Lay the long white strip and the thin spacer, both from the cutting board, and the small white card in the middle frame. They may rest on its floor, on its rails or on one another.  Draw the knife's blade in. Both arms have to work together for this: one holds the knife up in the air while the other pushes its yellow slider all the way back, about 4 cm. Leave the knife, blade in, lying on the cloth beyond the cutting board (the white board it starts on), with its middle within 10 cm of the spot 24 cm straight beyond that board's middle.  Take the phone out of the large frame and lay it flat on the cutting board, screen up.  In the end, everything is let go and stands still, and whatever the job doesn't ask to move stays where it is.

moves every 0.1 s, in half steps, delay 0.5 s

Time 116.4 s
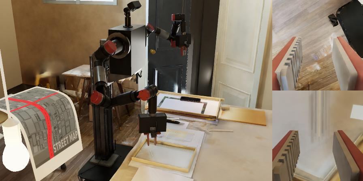C520 R519701589500600500401500487030e459653613 L598643841505600494424500435025e582615896 E500558

R530512551502482499500e518510513
R556522605503464501500e537520525
R574526656504448500500e556524536
R574524690504434500500e567526547
R564520717504424500500e574524555
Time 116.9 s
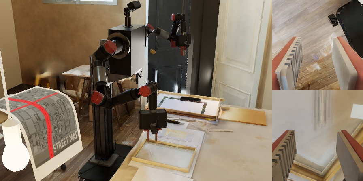C520 R519698591500600500401500486033e461654614 L598643841505600494424500435025e582615896 E500558

R544514736504418499500e579520562
R518504735501416497500e576514566
R492500717499418496500e573508564
R473496685499424496500e563502560
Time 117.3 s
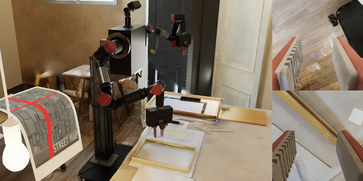C520 R532703616499600502409500457033e469657620 L598643841505600494424500435025e582615896 E500558

R461496647497434497500e554498552
R464496603497452497500e539496541
R477496558497472499500e522496524
R491498522500488500500e510498509
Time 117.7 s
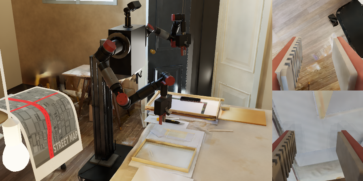C520 R539706665498600503450501414033e485661632 L598643841505600494424500435025e582615896 E500558

R497500503
hold
hold
hold
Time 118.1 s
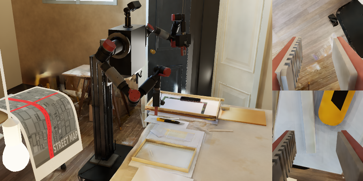C520 R533705692499600501488501401033e495662642 L597643841505600494424500435025e582615896 E500558

R502510499
R502524499
R500528500500502500500
R500528500
R500528500
R500528500500502500500
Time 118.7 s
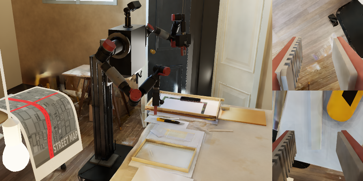C520 R532705694500600500493500400033e496662643 L597643841505600494424500435025e582615896 E500558

R500520500
R500500500
R500500500500500500500
R506490498
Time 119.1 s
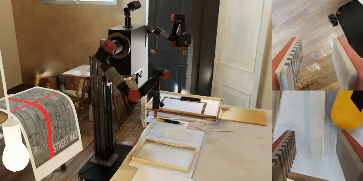C520 R532710695500600501493501400033e494663642 L597643841505600494424500435025e582615896 E500558

R502488499
R500496500
hold
hold
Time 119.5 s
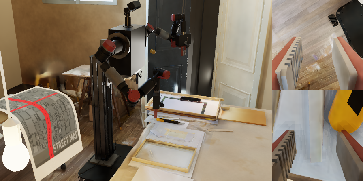C520 R532711694500600501492501400033e493663642 L598643841505600494424500435025e582615896 E500558

R490498502
R478496504498500501500
R482502503
R490508502
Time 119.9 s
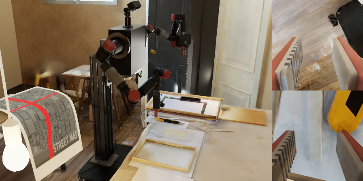C520 R533710694500600501492501400033e494662642 L598643841505600494424500435025e582615896 E500558

R496518500
R500526500
R500518500
R500512500
R500512500
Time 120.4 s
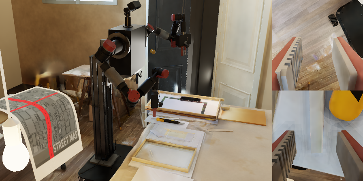C520 R530710695500600500492500400033e493663642 L598643841505600494424500435025e582615896 E500558

R500506500500500500495
R500500500500500500495
R500500500500500500493
R500500500500500500493
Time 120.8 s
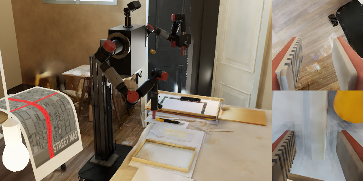C520 R530713695500600500492500400033e491664642 L598643841505600494424500435025e582615896 E500558

R500500500500500500493
R499500498500500500493
R500500500500500500493
R500500500500500500493
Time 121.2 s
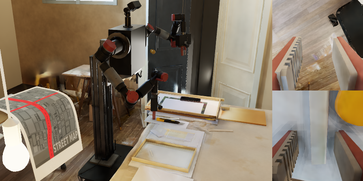C520 R530714695500600500492500400028e490664642 L598643841505600494424500435025e582615896 E500558

R500500500500500500493
R500500500500500500494
R500500500500500500495
R500500500501500502495
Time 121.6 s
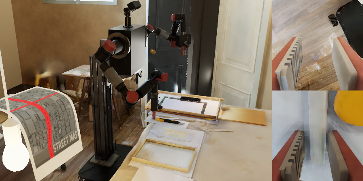C520 R529715695500600500491500400019e490664642 L598643841505600494424500435025e582615896 E500558

R500500500500500500495
Re496506506
hold
hold
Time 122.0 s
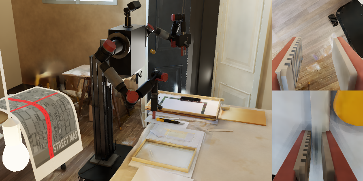C520 R529715695500600500491500400007e490664642 L598643841505600494424500435025e582615896 E500558

hold
R500462487
R500422477
R500416455
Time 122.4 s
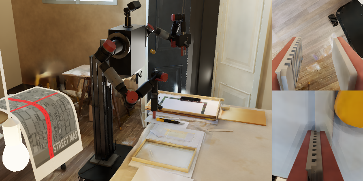C520 R530715695500600500492501400000e490665642 L598643841505600494424500435025e582615896 E500558

R498424439
R500456460
R503488490
hold
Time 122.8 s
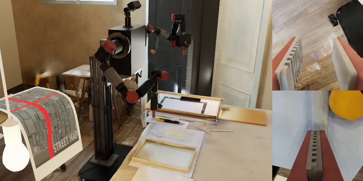C520 R529710693499600500492500400000e491664641 L598643841505600494424500435025e582615896 E500558

hold
hold
hold
R498508507500500500517
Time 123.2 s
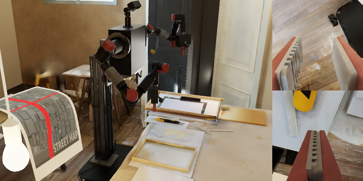C520 R529697684500600500491500400000e494659636 L598643841505600494424500435025e582615896 E500558

R499516513500500500517
R500518517501500502511
R499516515
R499512513
R500512513
R499510509
R498508507500500500517
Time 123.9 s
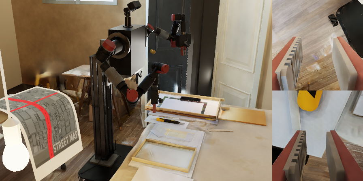C520 R529699686500600500492500400016e494660638 L598643841505600494424500435025e582615896 E500558

R499508509500500500517
R501508508500500500508
R500508506
R500508506
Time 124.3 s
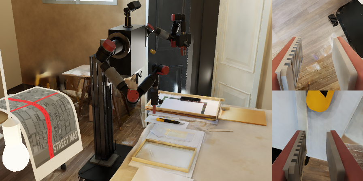C520 R529702689499600500492500400016e493661639 L598643841505600494424500435025e582615896 E500558

R500506506
R498506507
R498506507
R500506506
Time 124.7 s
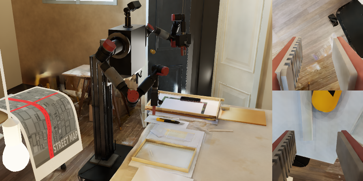C520 R529704691499600500492500400033e493662640 L598643841505600494424500435025e582615896 E500558

R500506506
R500506506
R500506506
R500508506
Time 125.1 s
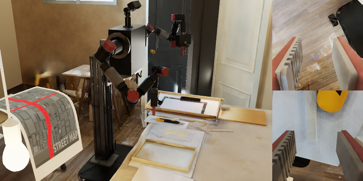C520 R529705692499600500492500400033e493662641 L598643841505600494424500435025e582615896 E500558

R500506506
R500502504
hold
hold
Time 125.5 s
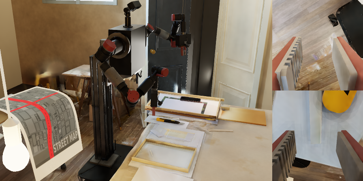C520 R529706693499600500492500400033e493663642 L598643841505600494424500435025e582615896 E500558

hold
R502504499
R500508500
R499508498
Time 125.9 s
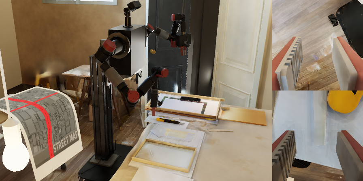C520 R529707694499600500492500400033e493663643 L598643841505600494424500435025e582615896 E500558

R500508500
R500510500
R502510499
R502506499
R500506500
R500508500
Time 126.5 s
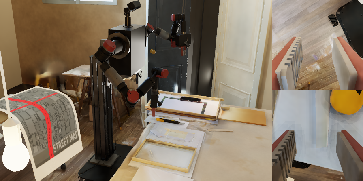C520 R529709695499600501492501400033e492664643 L598643841505600494424500435025e582615896 E500558

R500510500
R500510500499498498500
R499508498
R499508498
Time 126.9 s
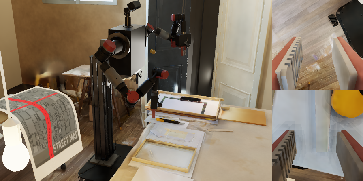C520 R529710695499600501492501400033e492664643 L598643841505600494424500435025e582615896 E500558

R500508500
R500506500
R500506500
R500506500
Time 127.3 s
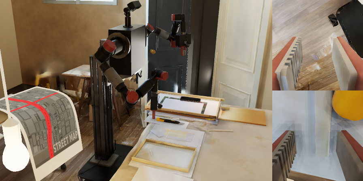C520 R529713694500600500492500400033e490664642 L598643841505600494424500435025e582615896 E500558

R500506500
R500506500
R500506500
R500504500
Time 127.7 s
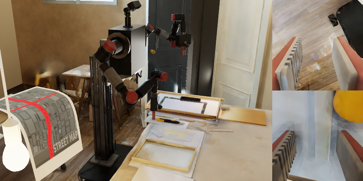C520 R529714695500600500492500400033e490665642 L598643841505600494424500435025e582615896 E500558

R500500500
hold
R500498500
hold
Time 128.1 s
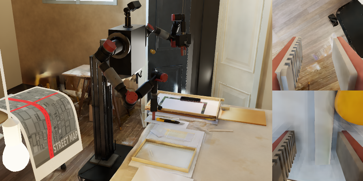C520 R529715695500600500492500400033e489665642 L598643841505600494424500435025e582615896 E500558

hold
R500500500500500500495
R500500500500500500495
R500500500500500500493
R500500500500500500493
R500462496500500500493
R500422494500500500493
R501418474500500500493
R501424457500500500493
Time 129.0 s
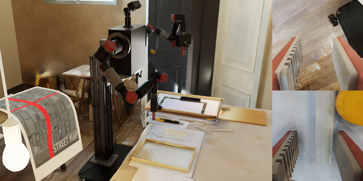C520 R529715695500600500492500400029e489665642 L598643841505600494424500435025e582615896 E500558

R500460470500500500493
R500490494500500500494
R500500500500500500495
R500500500500500500495
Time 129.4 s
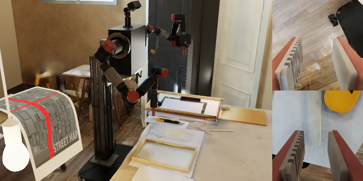C520 R528706693499600500493500400018e492663642 L598643841505600494424500435025e582615896 E500558

R500500500500500500495
hold
hold
hold
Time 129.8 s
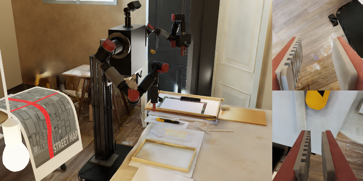C520 R529698688500600500493500400009e495660639 L597643841505600494424500435025e582615896 E500558

R510504498498508488509
R519506495495514476509
R513504495496508484506
R512504498497508486508
